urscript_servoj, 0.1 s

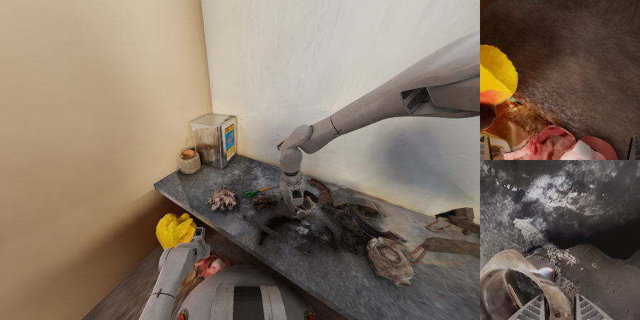R joints 69 -27 -147 -102 -8 19 55, 494 -241 57, 13 -29 -95, 8 96 -28, 23. L joints 66 -1 0 -102 1 55 -1, 435 217 -237, 50 -2 -87, -1 -100 2, 119. Base. Camera 43 24 604, 84 0 -54, 0 -100 0
servoj([1.2130, -0.4689, -2.5650, -1.7839, -0.1343, 0.3240, 0.9555]) # right
rq_move(205) # right
servoj([1.1606, -0.0182, 0.0025, -1.7781, 0.0119, 0.9662, -0.0149]) # left
rq_move(3) # left
set_base([0.000, 0.000, 0.0000])

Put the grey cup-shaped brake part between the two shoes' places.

servoj([1.2125, -0.4650, -2.5652, -1.7822, -0.1343, 0.3226, 0.9570]) # right
rq_move(135) # right
set_base([0.000, 0.000, -0.0005])
